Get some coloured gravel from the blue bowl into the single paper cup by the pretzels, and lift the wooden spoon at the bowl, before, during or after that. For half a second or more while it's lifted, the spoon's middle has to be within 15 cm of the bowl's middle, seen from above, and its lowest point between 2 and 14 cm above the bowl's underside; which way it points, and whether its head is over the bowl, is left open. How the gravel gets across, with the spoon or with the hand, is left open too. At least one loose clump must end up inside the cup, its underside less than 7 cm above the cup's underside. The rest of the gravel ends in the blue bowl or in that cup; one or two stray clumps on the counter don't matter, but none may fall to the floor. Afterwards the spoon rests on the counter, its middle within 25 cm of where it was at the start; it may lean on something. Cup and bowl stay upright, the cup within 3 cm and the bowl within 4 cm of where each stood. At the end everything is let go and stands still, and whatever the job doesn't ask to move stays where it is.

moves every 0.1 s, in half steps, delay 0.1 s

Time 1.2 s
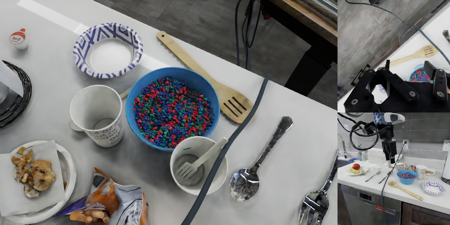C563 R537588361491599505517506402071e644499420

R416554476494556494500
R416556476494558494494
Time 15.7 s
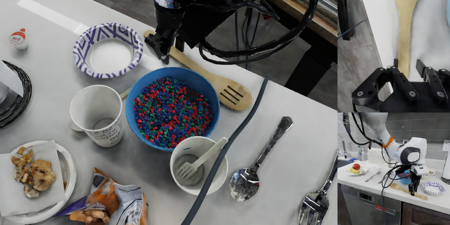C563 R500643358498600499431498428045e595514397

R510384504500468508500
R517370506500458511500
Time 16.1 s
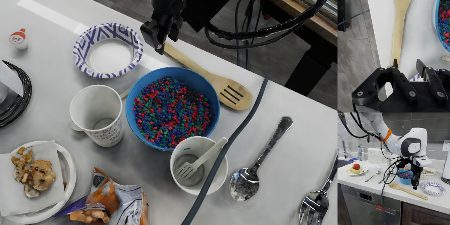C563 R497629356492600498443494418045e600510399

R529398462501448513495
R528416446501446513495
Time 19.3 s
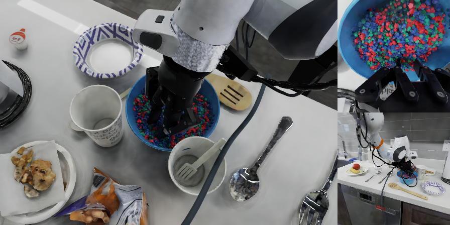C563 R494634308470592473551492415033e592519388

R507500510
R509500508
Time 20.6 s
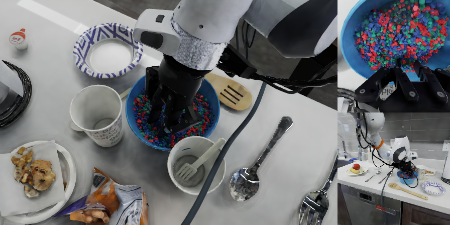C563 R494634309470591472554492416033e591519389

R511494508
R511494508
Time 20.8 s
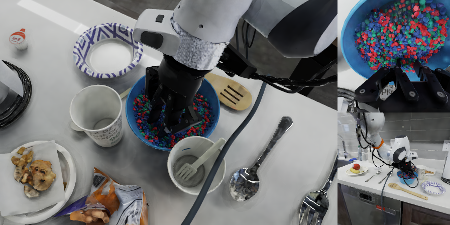C563 R494634309470591472554492416033e591519390

R511494508
R511494508
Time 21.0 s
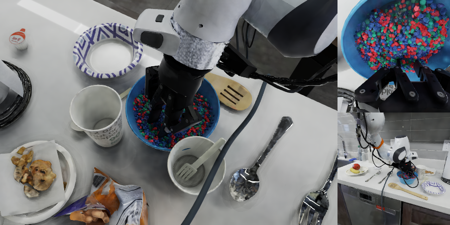C563 R494634309470591472555492417033e591519390

R510494507
R509496506
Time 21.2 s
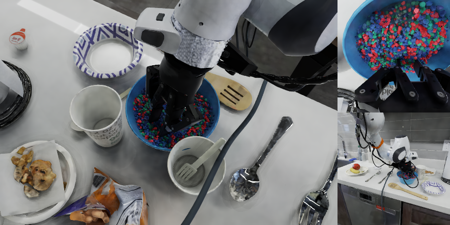C563 R495634310471591472555492417033e591519390

R504496501
R500494497
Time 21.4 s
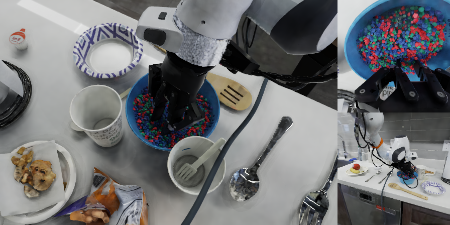C563 R496635310471592472555491417033e592518390

R496492496
R496492496
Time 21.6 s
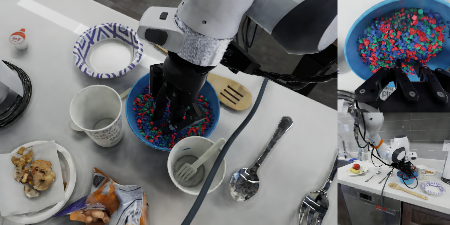C563 R496634310471592472555491417033e592518391

R496494499
R496496499
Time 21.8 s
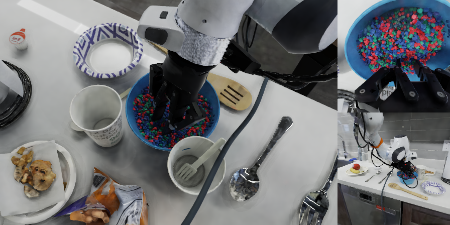C563 R496634310471592472555491417033e592518391

R497498497
R497500497
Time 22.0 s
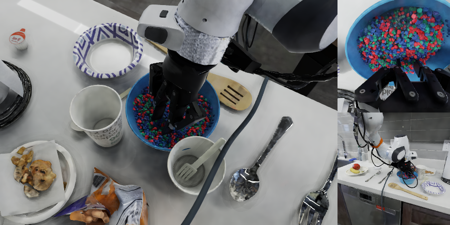C563 R496634310471592472555491417033e592518391

R497500497
R497500497
R497500497
R497502497
R497502497
R497502497
R497502497
R499504499
R499504499
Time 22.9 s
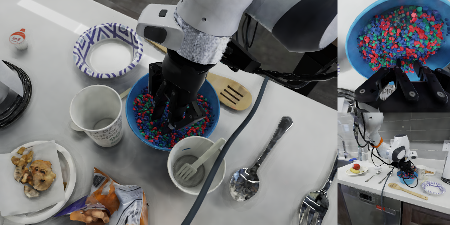C563 R496633310471592472555491417034e592518391

R499504499
R496506496
R493506493
R491508492
R491510492
R491510494
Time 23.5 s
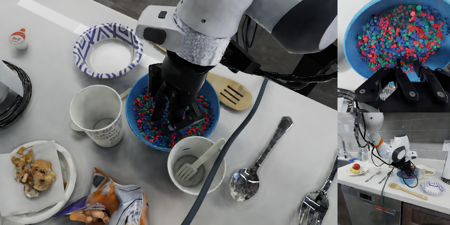C563 R495634309471592472555491417034e592518390

R493508496
R493506499
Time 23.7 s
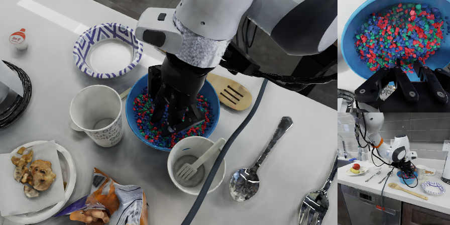C563 R495634309472592472555491417034e592519390

R494504500
R494502500501502501466
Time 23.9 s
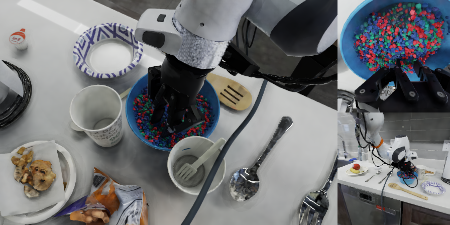C563 R495634309472592472555491417034e591519390

R494502500501502501466
R494502500500502500469
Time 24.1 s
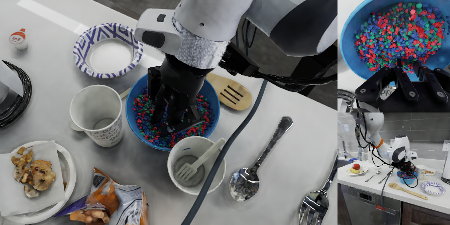C563 R495634309471592472555491417025e591519390

R497504500500502500480
R497502500500502500489
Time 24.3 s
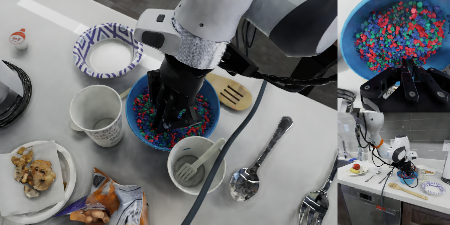C563 R495634309471592472555492417011e592519390

R499502501500502500489
R499502501500500500489
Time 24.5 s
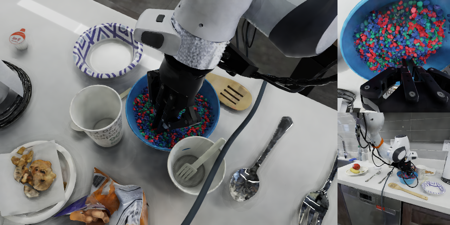C563 R495634309471592472554491417011e591519390

hold
hold
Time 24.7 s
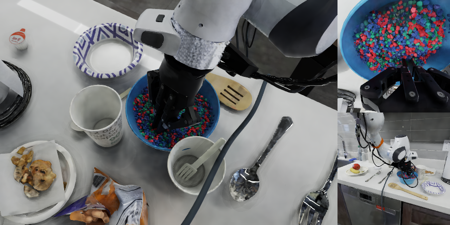C563 R495634309471592472554491417011e591519390

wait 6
R500484500
R500466500
R503432500504500499490
R507400501507500496490
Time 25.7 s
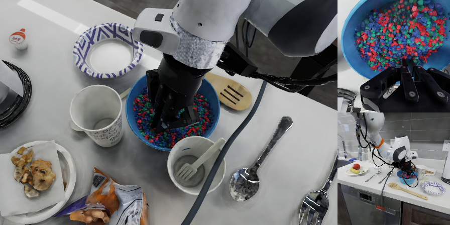C563 R494633309471592472554492416011e592519390

R501364504511500494490
R496340507514502491490
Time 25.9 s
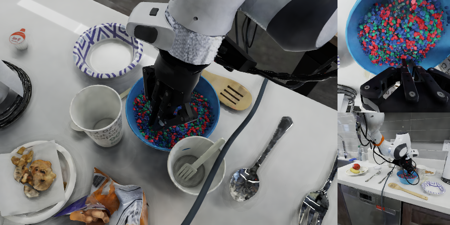C563 R493629309472593474555493417011e593518390

R473360507514502491490
R451390505513502493490
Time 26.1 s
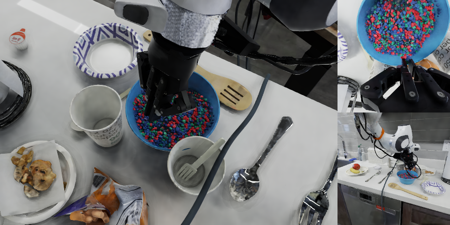C563 R491615309475594478554495416011e595516391

R442428502511502494490
R431466499510500493490
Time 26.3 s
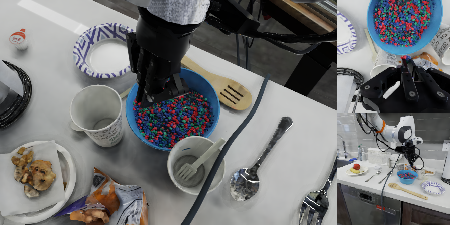C563 R488609310476595481554496416011e595515392

R426492492508500494490
R428504485507498496490
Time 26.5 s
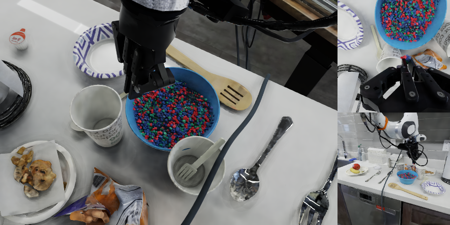C563 R483606312478596484553498415011e592518390

R435506483506496497490
R446502481506496497490
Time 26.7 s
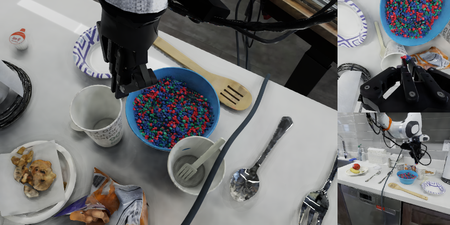C563 R479607312479597486552499415011e589521389

R463494480
R472490480
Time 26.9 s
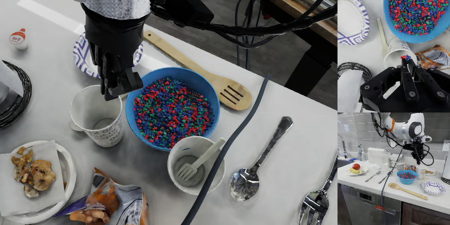C563 R474609312480597487552499414011e585525388

R477488483
R482488485503494500490
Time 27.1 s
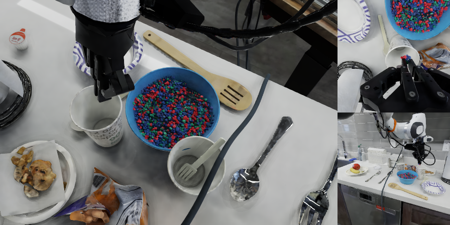C563 R472609311480597487552499414011e584528387

R482490487503494500490
R480490486503494500490
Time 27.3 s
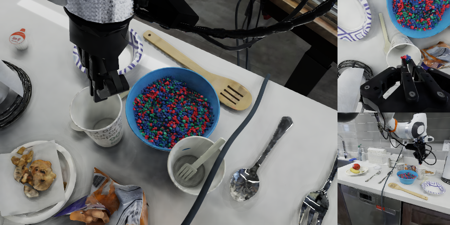C563 R471609312481597488552500414011e582529386

R482492485
R486492486
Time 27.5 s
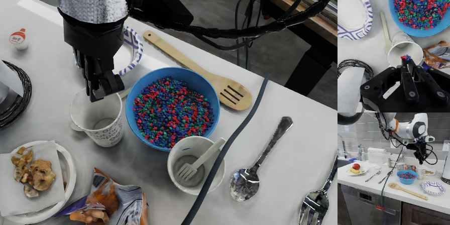C563 R469609312481597488552500414011e581531386

R493490484
R498490484
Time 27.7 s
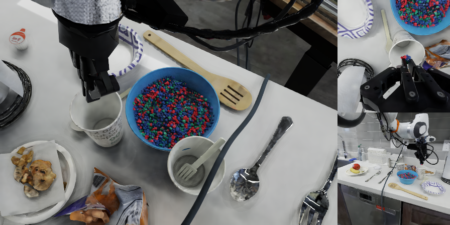C563 R468609312481597488552500414011e580532385

R503488486
R504488487
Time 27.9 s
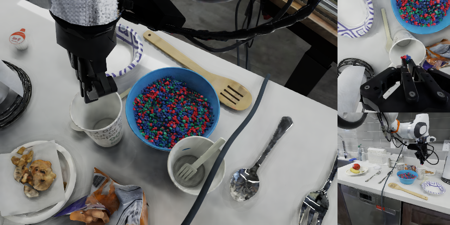C563 R468609311481597488552500415011e580533385

R506488489
R504488490
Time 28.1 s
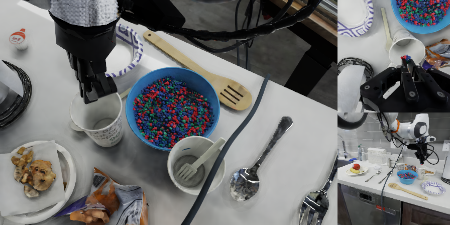C563 R468608311481597489553500415011e580533385

R504492493
R503496497
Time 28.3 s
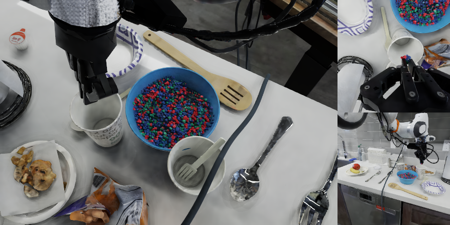C563 R468608310480597489554501416011e580533384

hold
hold
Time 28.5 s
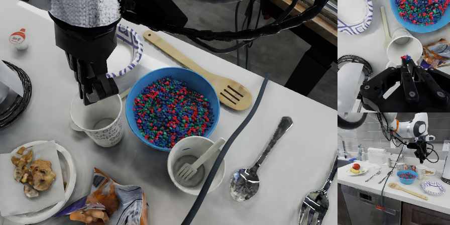C563 R468607310480597489554501416011e580533384

hold
hold
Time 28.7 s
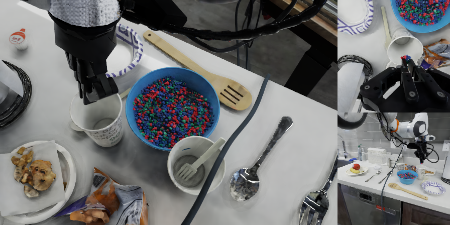C563 R468607310480597489554502416011e580533384

R504500499
R504500499
R504516499499502496490
R504532499
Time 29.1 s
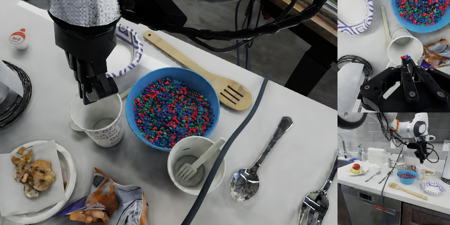C563 R468607310481597489554501416011e580533384

R501552499
R500566500499502496490
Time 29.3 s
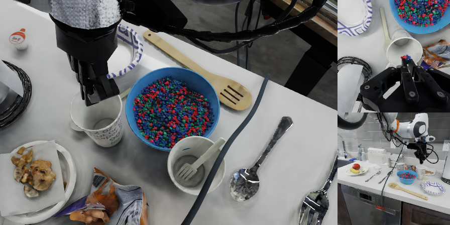C563 R468609310482598489554500416011e580533384

R499568499
R496564499
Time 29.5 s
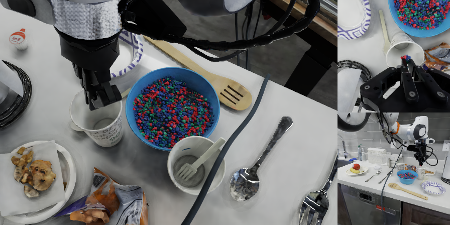C563 R469615310484598490553500416011e579535383

R494556497
R494548497
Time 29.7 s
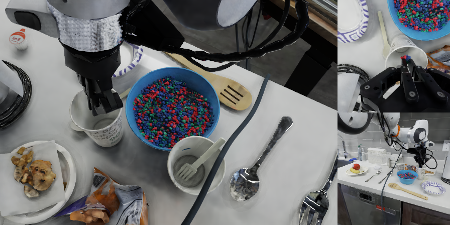C563 R469619310484598490553500415011e578536383

R497532497
R497518497
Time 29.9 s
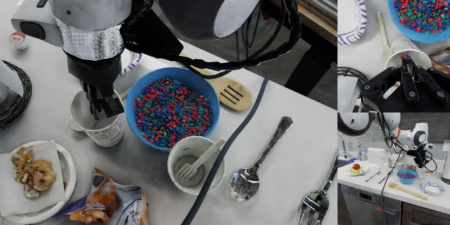C563 R469623310485598490553499415011e578537383

R497506497496500504517
R496500499496500504517
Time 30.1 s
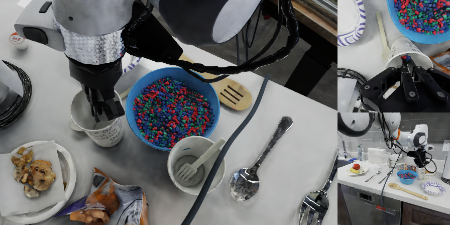C563 R469624310485598489553499415011e577538383

R496500499497500503517
R499502499497500503508
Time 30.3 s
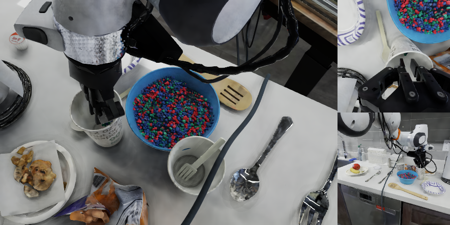C563 R468623310484598489553499415029e577538383

hold
hold
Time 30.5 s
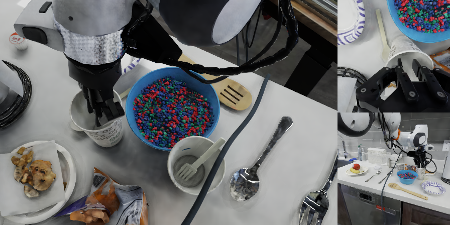C563 R468624309483598489553499415028e577538383

R503498503
R503496503
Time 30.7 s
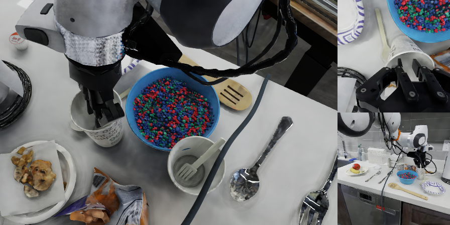C563 R468624309483598488553499415028e577538383

R504494501
R504494501
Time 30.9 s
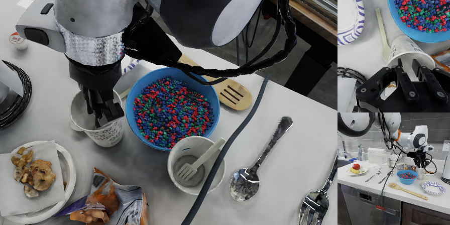C563 R468624310483598488553499415028e577538383

R504494501
R504480501
